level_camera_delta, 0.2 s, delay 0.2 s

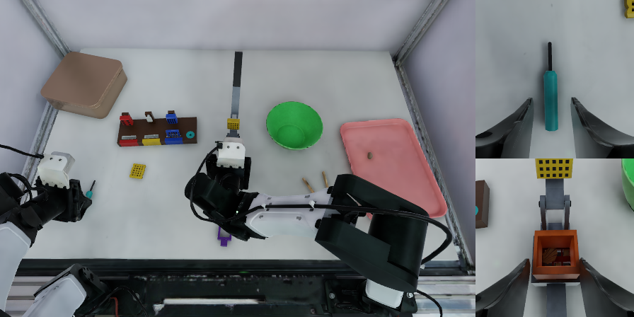R -7 646 315, 8 26 96, 100 -1 -8, 46. L -386 675 220, 12 71 70, 99 0 -17, 38. Camera 715, 1 90 44, 100 -2 0

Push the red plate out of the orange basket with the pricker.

R502449502500501502487 L500500500500500500499
